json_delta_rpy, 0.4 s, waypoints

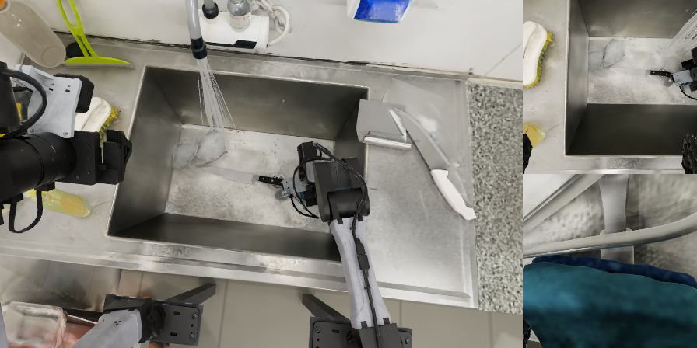R 407 -147 19, 3 -15 -99, 95 30 -2, 94. L 280 258 694, 47 -3 -88, -1 -100 2, 94. Camera 142 0 1153, 25 3 -97, 11 -99 0

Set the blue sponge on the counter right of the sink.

{"right": {"position": {"x": 1.6, "y": -3.3, "z": -1.0}, "rotation": {"roll": 0.1, "pitch": -0.2, "yaw": -0.3}}}
